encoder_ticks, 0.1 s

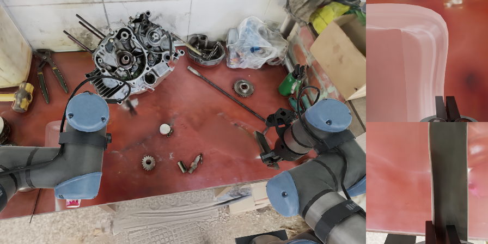R joints -76 -66 -147 -58 90 7, 278 -372 76, 0 0 -100, 11 -99 0, 9. L joints -99 -86 -134 -40 107 -9, 397 184 99, 20 26 -95, 3 -97 -26, 3. Camera 94 -1 795, 44 -14 -89, -16 -98 8
1181,1300,378,1393,3076,2127,9,922,1064,522,1594,3263,1950,3

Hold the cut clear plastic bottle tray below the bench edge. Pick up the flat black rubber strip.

1181,1308,385,1379,3076,2126,0,922,1075,529,1579,3264,1949,0
